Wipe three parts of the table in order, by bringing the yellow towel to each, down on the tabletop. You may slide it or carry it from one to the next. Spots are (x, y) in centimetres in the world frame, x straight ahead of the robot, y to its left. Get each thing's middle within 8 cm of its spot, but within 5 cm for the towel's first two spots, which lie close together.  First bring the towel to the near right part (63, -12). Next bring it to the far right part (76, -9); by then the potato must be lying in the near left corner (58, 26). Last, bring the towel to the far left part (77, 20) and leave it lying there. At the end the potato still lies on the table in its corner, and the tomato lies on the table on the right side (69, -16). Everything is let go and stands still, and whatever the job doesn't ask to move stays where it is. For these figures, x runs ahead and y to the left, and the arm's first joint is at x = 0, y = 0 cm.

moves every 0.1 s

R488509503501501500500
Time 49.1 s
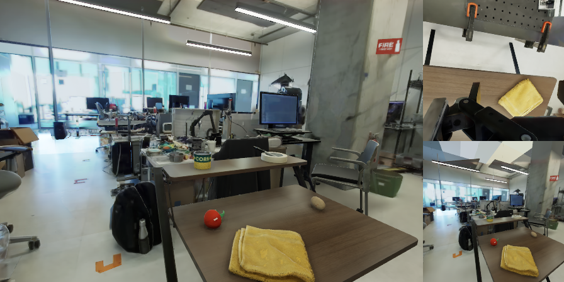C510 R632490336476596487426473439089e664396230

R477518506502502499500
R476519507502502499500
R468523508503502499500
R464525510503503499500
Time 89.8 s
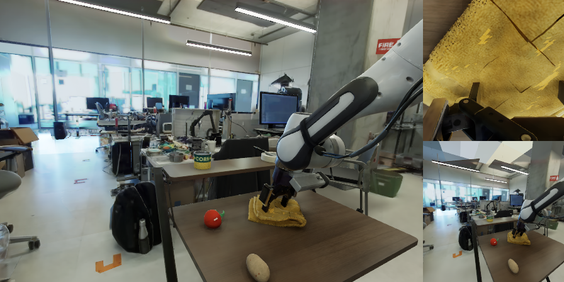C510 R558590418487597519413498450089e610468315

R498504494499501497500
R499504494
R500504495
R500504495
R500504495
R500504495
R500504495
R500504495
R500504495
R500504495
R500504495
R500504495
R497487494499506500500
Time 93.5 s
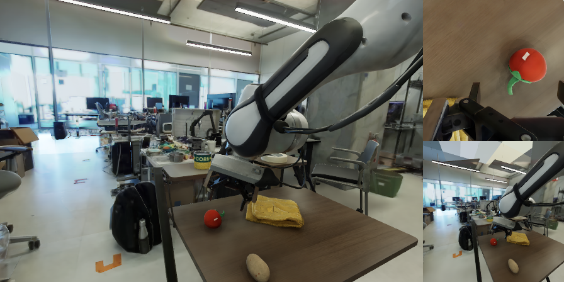C510 R512574389481596519404478518089e589456296

R488493506503506504500
R488492506503505504500
R488492506503505504500
R490491506503505504500
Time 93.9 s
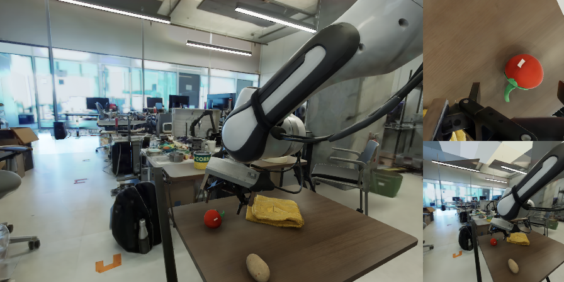C510 R510575388481596520405477520089e588458296

R493490508503504504500
R495488509503503503500
R496487509503503503500
R496486509503503503500
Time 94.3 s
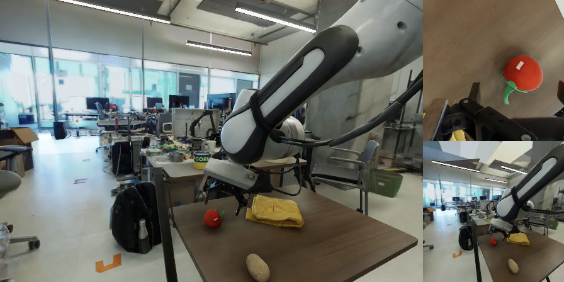C510 R509576388481596521405476521089e587458296

R496486509502503503500
R496488506502502502500
R498492503
R500495501
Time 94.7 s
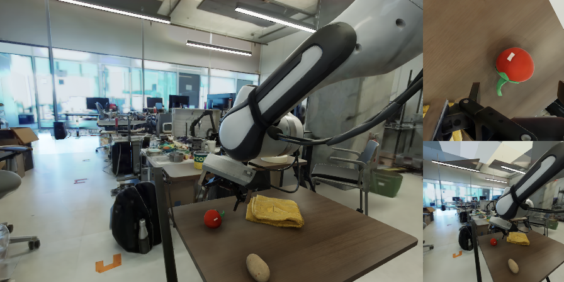C510 R508573391479595523406474523089e587458295

R501497499
R502498499
R502499498
R502499498
R502499498
R502499498
R502499498
R502499498
R502500498
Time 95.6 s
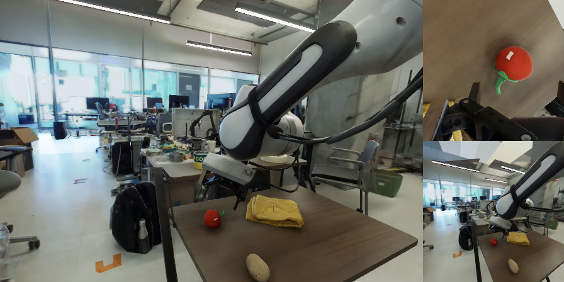C510 R508573391479595523406474523089e587458295

R501500498
hold
hold
hold
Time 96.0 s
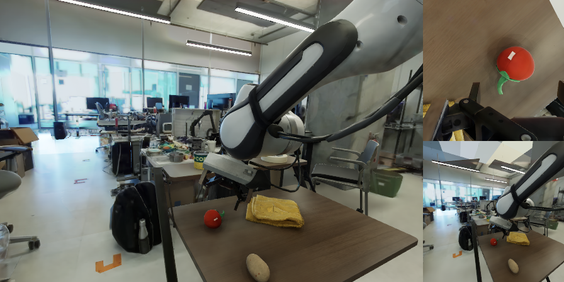C510 R508573390479595523406474523089e587458295

hold
R495512499
R493521499499499500500
R492525499
R491529503
R490529507
